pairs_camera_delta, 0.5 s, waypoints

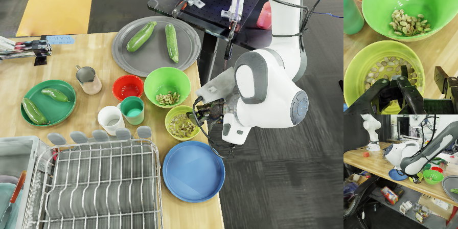R 76 -10 748, -54 0 84, 73 -50 47, 43. Camera 706, 0 -45 -89

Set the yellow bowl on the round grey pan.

position x=+1 y=+2 z=+3 rotation rx=-0.3 ry=+0.0 rz=+0.7 grip=-43
